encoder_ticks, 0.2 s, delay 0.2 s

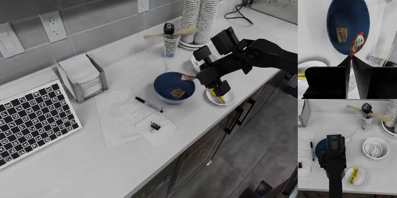R joints 8 114 108 -45 4 -86, 524 61 128, 64 2 -77, 77 4 64, 2. Camera 210 570 605, 53 -43 -74, -62 -78 1
2139,3340,3275,1537,2093,1068,2

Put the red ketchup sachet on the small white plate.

2028,3183,3086,1517,2065,1039,0
